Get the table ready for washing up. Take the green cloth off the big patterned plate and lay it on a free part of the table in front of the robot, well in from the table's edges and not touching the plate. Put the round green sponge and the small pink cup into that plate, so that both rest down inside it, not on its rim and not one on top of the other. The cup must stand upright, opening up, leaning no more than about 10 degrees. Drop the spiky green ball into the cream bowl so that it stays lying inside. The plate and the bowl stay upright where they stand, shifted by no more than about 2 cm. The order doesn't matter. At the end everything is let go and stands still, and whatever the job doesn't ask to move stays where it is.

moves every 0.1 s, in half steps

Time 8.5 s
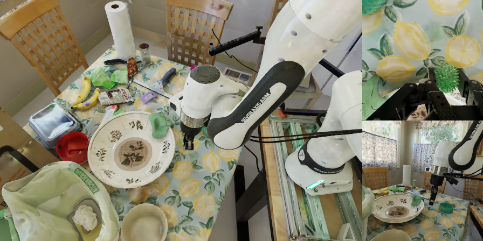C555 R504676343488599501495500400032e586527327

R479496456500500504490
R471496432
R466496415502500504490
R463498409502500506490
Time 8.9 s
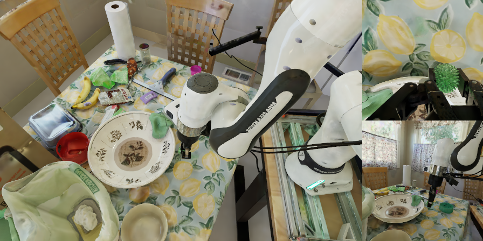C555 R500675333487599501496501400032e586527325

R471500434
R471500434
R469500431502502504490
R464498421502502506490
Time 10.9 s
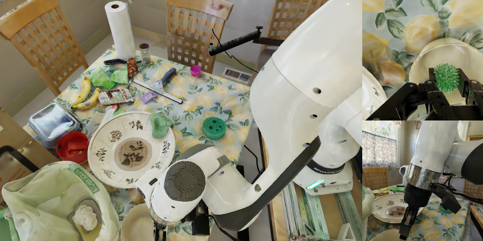C555 R480675279478597502496502400032e572534310

R468554473
R469554488
R472552498
R474544500
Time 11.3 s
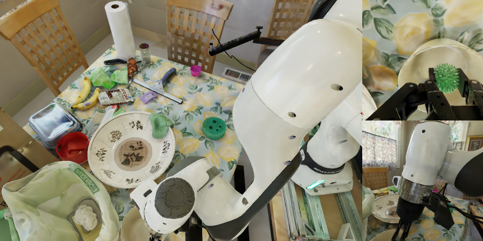C555 R478682276479598504495503400032e566539307

R476534498
R480528496
R482524495
R484522497
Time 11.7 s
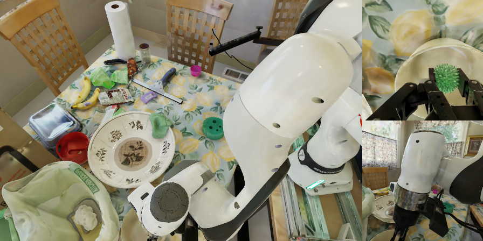C555 R476687276480598505495504400032e562542305

R484520497
R484520499
R486518499
R488512499
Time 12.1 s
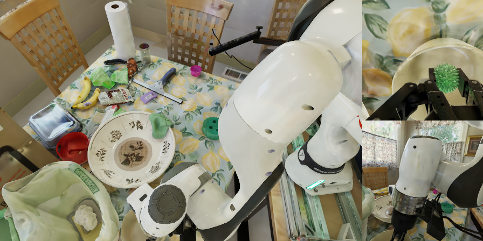C555 R475689276480598505495504400032e561544305

R490508497
R492504497500500504520
R494502498500500504520
R494502500500500504520
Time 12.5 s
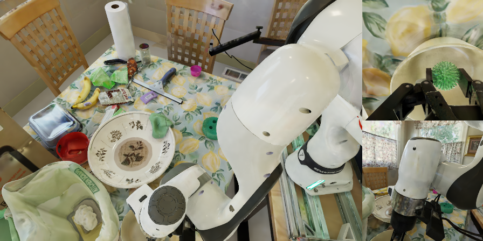C555 R474690276479598505495504400044e560544304

R496502500500500502513
R496502500
R498502500
hold
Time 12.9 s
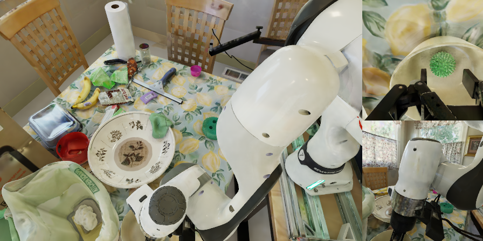C555 R474690276478598505495504400052e560544304

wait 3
R506480500
R514460501
R531422508
R551388516500502498500
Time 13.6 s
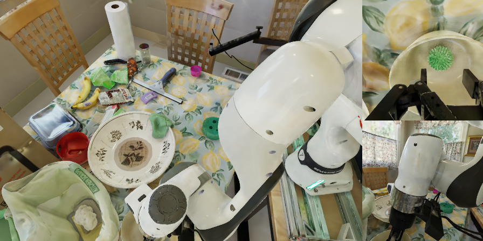C555 R473686275476597504495503400052e562543305

R575394540498506494535
R594414561499508488535
R601440574497510486533
R602466584497508484523
